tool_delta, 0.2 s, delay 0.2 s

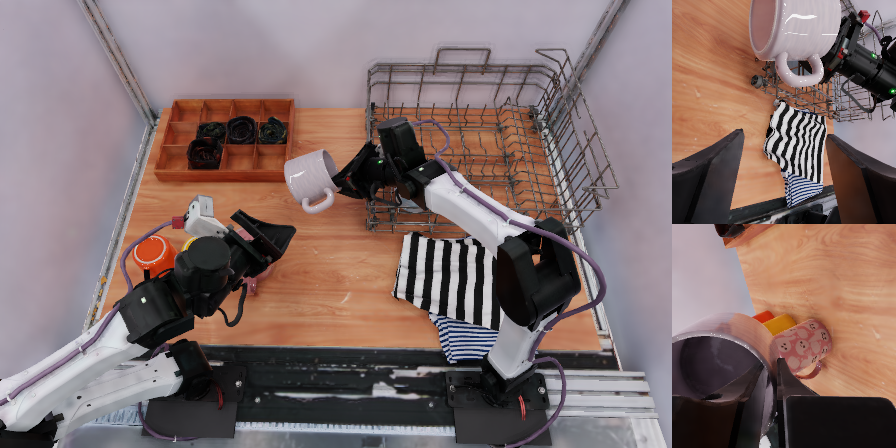R -19 758 540, -69 56 45, 52 82 -23, 7. L -117 687 376, 37 30 88, 63 -78 0, 68. Camera 948, -1 86 50, 100 2 0

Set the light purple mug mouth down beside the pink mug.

R502468425529491533493 L499552532474502459501
